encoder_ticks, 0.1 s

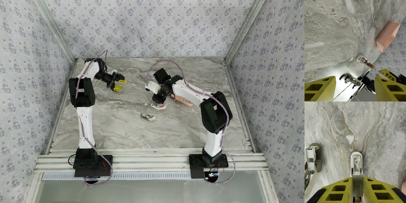R joints 35 107 81 -43 -9 -24, 337 -35 105, 20 33 -92, 88 -48 2, 11. L joints -1 142 121 -79 55 -11, 448 173 87, -10 -81 -57, 35 -57 75, 45. Camera -172 -6 948, 50 0 -86, -1 -100 0
2443,3266,2973,1559,1942,1772,11,2041,3668,3421,1151,2671,1919,45

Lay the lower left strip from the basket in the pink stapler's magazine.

2451,3331,2965,1606,1950,1794,7,2041,3668,3421,1151,2671,1919,45
